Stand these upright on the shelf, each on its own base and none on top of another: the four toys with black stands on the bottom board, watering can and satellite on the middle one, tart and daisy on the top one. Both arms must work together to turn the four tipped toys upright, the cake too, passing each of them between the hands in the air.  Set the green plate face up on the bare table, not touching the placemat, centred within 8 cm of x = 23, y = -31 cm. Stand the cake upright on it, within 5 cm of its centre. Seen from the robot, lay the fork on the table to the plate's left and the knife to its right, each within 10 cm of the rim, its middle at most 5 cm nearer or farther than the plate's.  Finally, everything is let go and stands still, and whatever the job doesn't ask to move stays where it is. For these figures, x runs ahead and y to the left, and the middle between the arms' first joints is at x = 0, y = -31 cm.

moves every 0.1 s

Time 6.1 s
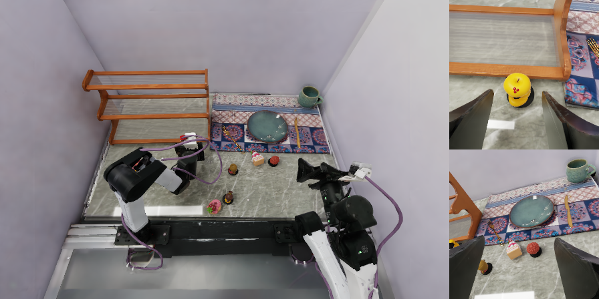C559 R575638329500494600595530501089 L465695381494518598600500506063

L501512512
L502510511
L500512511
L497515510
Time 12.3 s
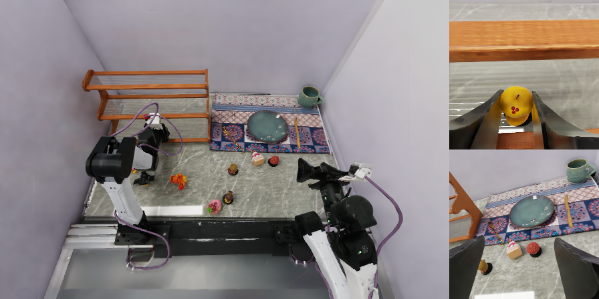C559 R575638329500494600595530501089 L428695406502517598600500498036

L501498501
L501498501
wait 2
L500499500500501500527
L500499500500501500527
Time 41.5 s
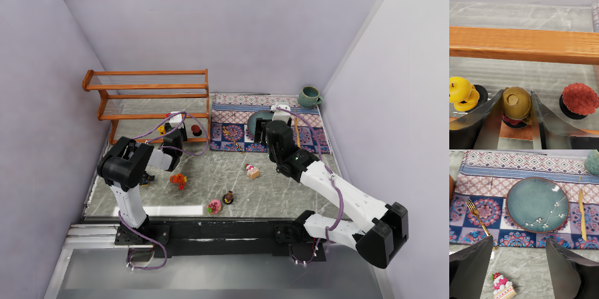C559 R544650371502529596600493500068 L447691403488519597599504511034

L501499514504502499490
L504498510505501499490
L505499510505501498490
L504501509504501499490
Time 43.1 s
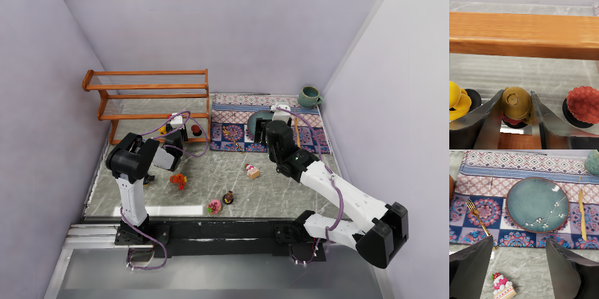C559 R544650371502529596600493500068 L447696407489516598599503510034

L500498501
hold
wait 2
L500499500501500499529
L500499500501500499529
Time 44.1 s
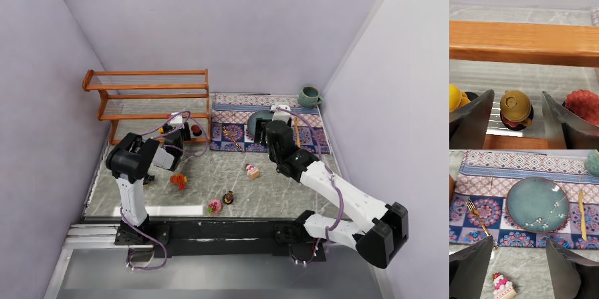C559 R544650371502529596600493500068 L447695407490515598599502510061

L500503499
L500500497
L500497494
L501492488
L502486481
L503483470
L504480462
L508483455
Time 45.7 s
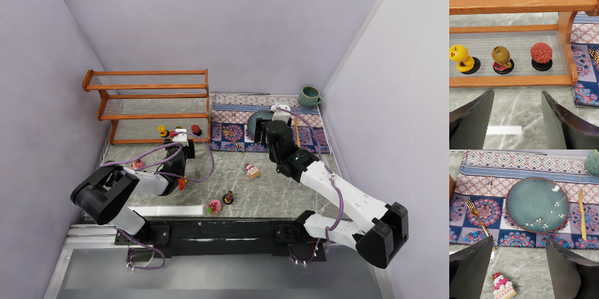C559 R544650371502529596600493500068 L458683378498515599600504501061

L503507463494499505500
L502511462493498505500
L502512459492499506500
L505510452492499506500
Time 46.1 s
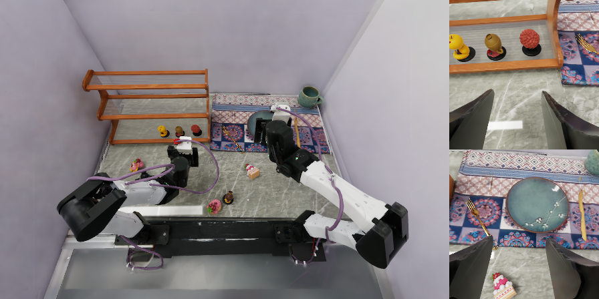C559 R544650371502529596600493500068 L464681366502517599600506496061

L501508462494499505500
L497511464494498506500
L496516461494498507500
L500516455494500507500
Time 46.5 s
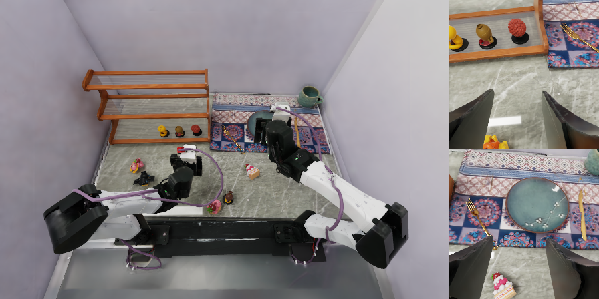C559 R544650371502529596600493500068 L469680356507519598599506492061

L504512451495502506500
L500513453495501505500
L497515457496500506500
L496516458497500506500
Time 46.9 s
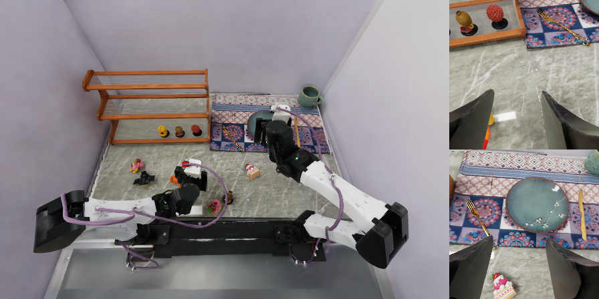C559 R544650371502529596600493500068 L476680342516521596598505482061

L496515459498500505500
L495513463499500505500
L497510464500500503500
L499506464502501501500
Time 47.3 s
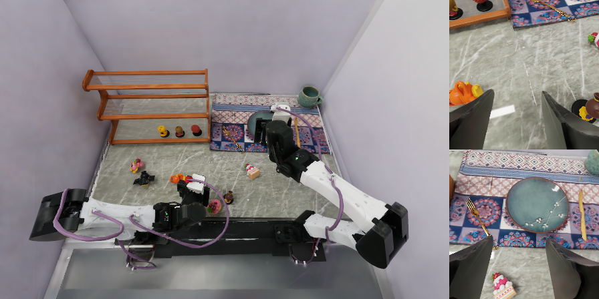C559 R544650371502529596600493500068 L479683330522524594597506476061

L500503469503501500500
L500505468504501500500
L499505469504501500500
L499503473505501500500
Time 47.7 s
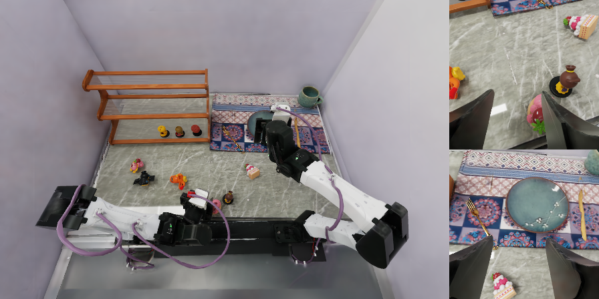C559 R544650371502529596600493500068 L486685316532525591594502466061

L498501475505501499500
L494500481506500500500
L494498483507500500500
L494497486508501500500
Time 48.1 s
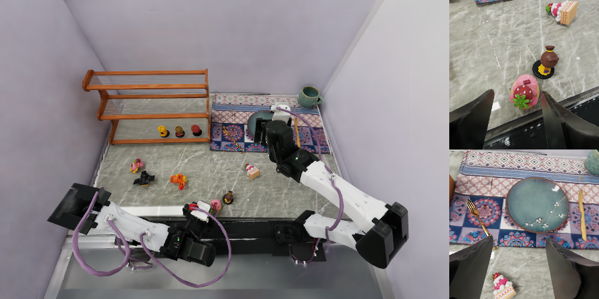C559 R544650371502529596600493500068 L489687308537525590593499462061

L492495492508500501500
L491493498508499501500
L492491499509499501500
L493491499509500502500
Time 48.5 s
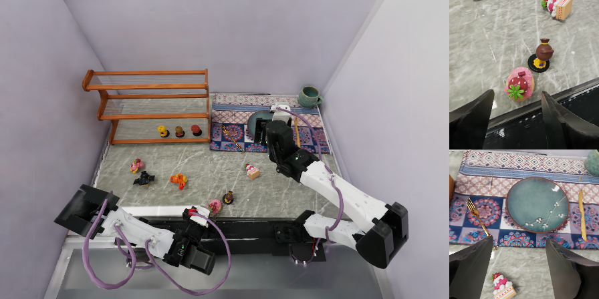C559 R544650371502529596600493500068 L489689304538525589592497462061

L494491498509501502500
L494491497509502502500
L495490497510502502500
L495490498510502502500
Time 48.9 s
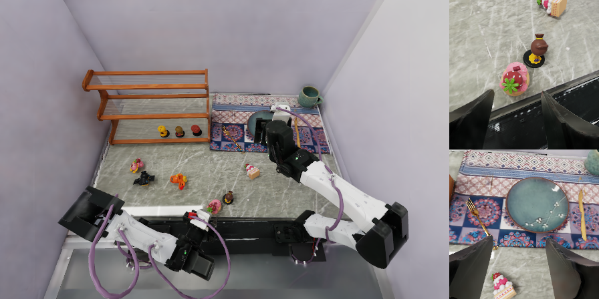C559 R544650371502529596600493500068 L490689301540525588592495460061

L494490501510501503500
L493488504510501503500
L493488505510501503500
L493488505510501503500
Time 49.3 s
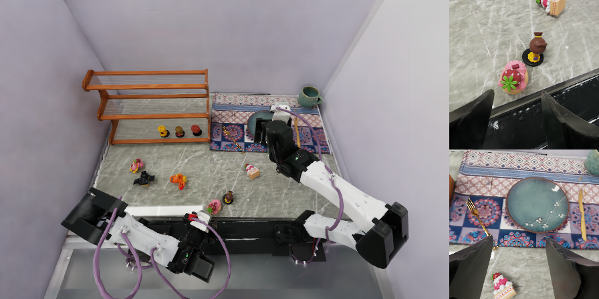C559 R544650371502529596600493500068 L490690301540525588592495460061

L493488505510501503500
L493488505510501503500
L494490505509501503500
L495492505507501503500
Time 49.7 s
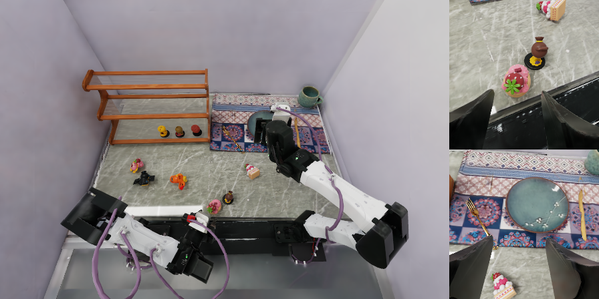C559 R544650371502529596600493500068 L489687301540520589591498460061

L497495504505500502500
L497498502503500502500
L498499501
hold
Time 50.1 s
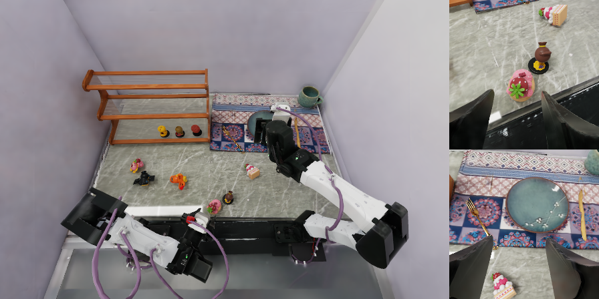C559 R544650371502529596600493500068 L488686302540517590591502459061

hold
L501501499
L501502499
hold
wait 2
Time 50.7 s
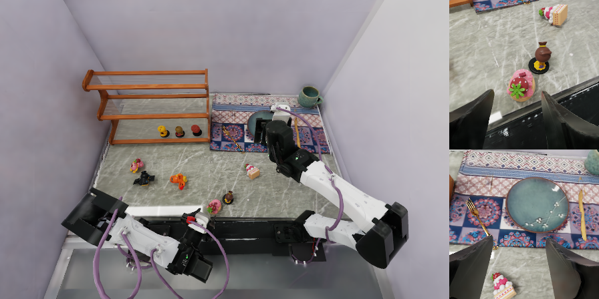C559 R544650371502529596600493500068 L488686302540517590591502459061

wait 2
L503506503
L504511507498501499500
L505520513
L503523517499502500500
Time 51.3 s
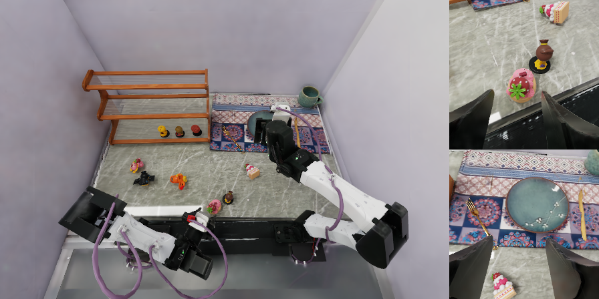C559 R544650371502529596600493500068 L488690304540517590591502459061

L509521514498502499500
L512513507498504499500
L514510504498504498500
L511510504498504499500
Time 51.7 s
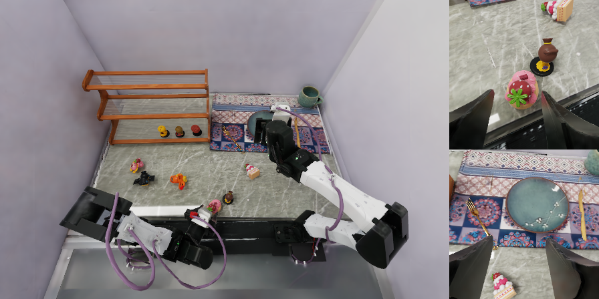C559 R544650371502529596600493500068 L490694307540517590591501459061

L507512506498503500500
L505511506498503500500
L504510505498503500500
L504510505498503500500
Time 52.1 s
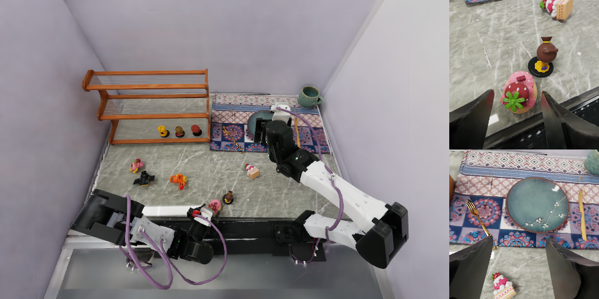C559 R544650371502529596600493500068 L492697309541516590591500459061

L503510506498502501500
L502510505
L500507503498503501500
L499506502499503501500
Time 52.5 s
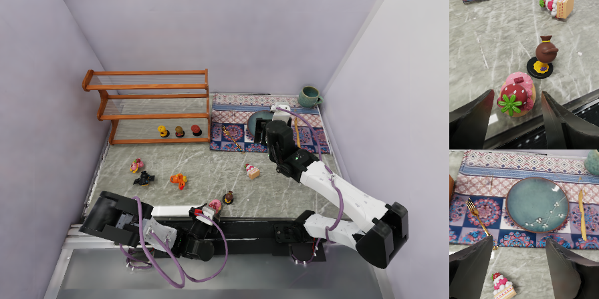C559 R544650371502529596600493500068 L493699310541517590591499459061

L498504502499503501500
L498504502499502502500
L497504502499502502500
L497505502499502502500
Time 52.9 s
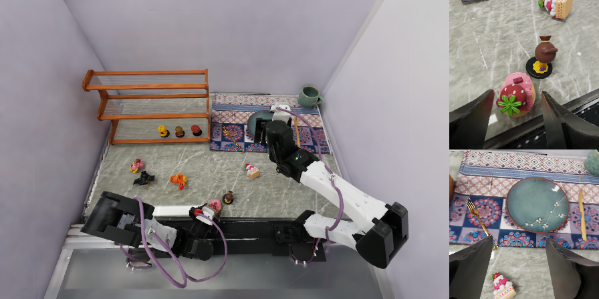C559 R544650371502529596600493500068 L493699310541517589591500458061

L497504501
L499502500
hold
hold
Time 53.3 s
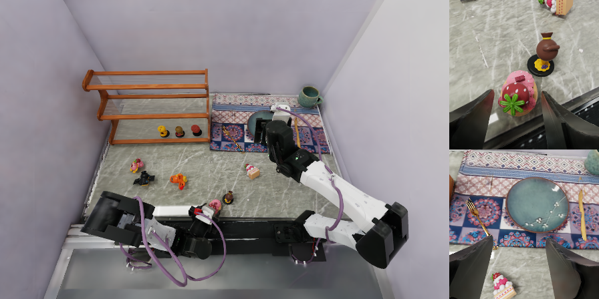C559 R544650371502529596600493500068 L493700310543518589590500457061

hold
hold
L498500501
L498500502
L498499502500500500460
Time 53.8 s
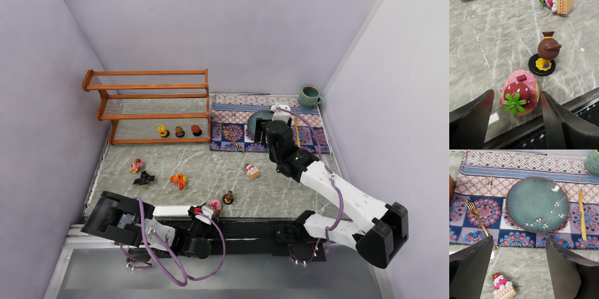C559 R544650371502529596600493500068 L492700311543518589590501457061

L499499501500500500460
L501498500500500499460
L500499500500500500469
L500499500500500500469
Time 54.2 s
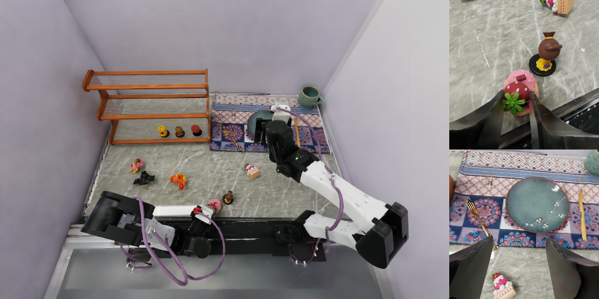C559 R544650371502529596600493500068 L492700311543518589590501457031

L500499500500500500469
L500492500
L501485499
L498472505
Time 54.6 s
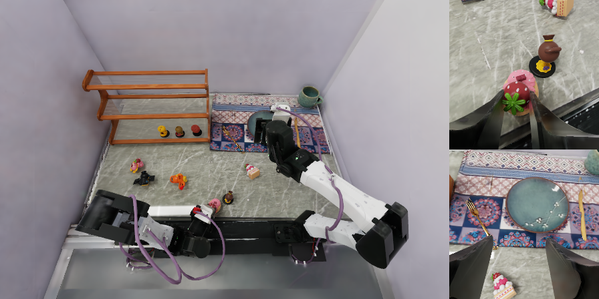C559 R544650371502529596600493500068 L492699311543518588590500456031

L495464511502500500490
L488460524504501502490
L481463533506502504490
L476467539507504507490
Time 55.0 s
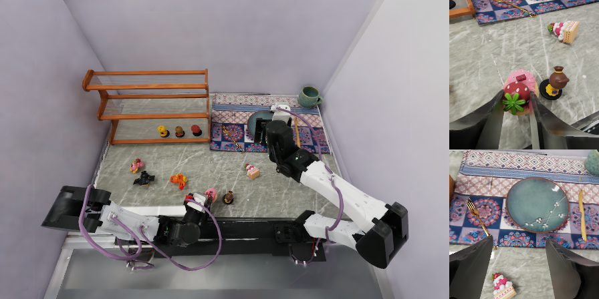C559 R544650371502529596600493500068 L486686320541515590591498459031

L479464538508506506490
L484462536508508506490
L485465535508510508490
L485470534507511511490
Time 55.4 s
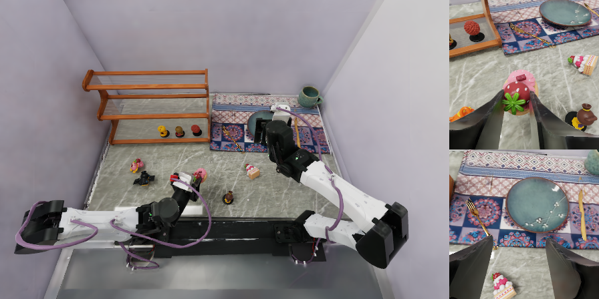C559 R544650371502529596600493500068 L476672334538507592593499462031

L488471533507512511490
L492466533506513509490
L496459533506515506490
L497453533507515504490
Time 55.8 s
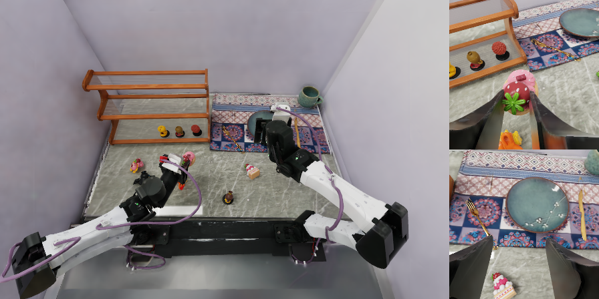C559 R544650371502529596600493500068 L466665346536506593593508463031

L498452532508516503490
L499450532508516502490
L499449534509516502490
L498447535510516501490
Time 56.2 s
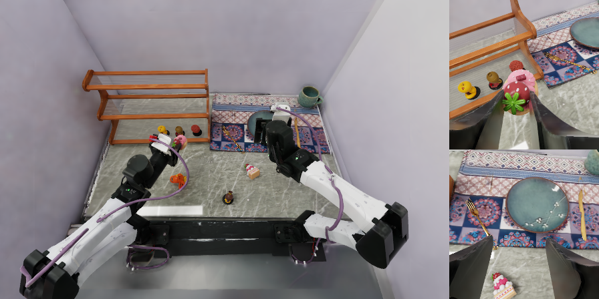C559 R544650371502529596600493500068 L459655359539504592591513461031

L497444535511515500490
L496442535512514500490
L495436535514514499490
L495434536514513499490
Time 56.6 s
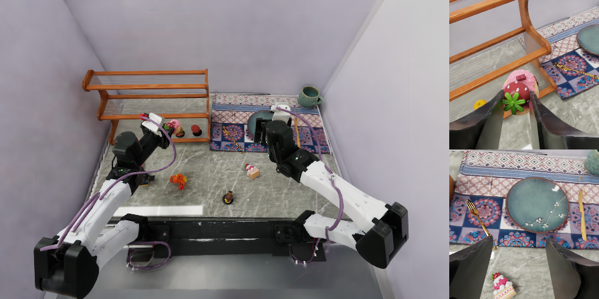C559 R544650371502529596600493500068 L451645373544504590588515456031

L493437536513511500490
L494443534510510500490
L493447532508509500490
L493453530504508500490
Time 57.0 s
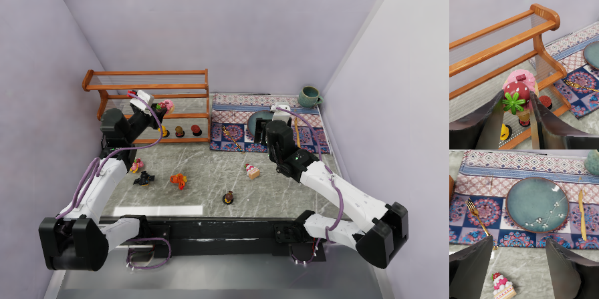C559 R544650371502529596600493500068 L447633384548499588587518453031

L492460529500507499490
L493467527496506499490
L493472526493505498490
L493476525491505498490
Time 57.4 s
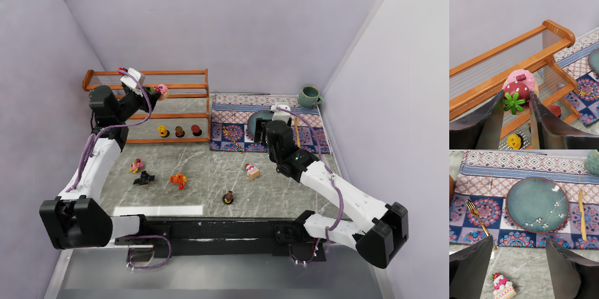C559 R544650371502529596600493500068 L442623394550502587585516450031

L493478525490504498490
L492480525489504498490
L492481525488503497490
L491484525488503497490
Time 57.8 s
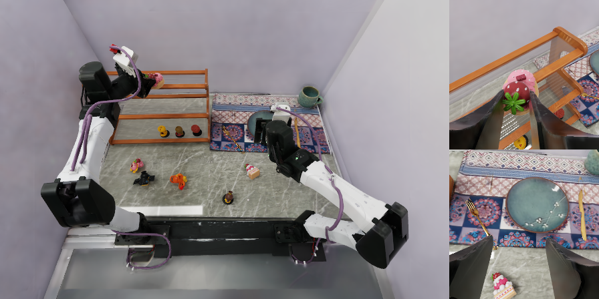C559 R544650371502529596600493500068 L437617404550510586585510449031

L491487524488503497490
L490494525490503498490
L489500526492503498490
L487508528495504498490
